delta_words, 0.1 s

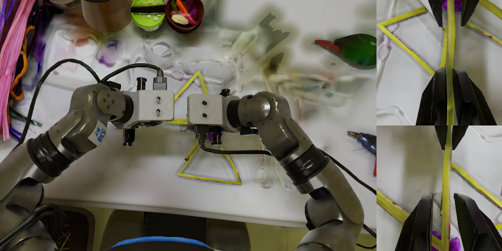R 38 727 99, -69 73 -2, -1 2 100, 20. L -24 721 103, 56 83 -2, 0 -3 -100, 6. Camera 795, 4 99 12, 100 -4 0

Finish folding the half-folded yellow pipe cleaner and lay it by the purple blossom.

R right 3 away 3 cw 1 close 1 L right 0 tipaway 0 close 6
